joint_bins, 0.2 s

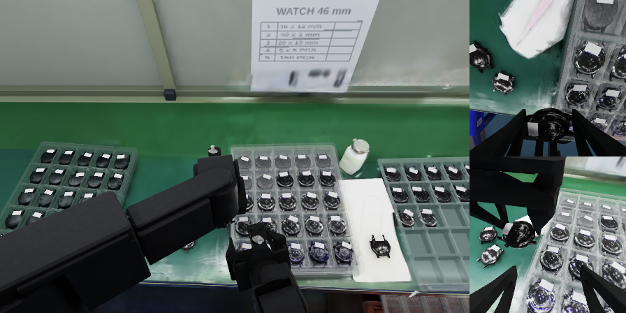R joints -27 12 63 -94 -25 -43 37, 472 20 79, 82 29 -50, 33 -95 -1, 70. L joints 68 -12 -87 66 89 62 -69, 529 80 78, 0 2 -100, 15 -99 -2, 50. Camera 287 28 670, 55 4 -84, 3 -100 -3

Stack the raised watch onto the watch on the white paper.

128 128 128 128 128 128 128 180 128 134 132 123 129 142 130 112
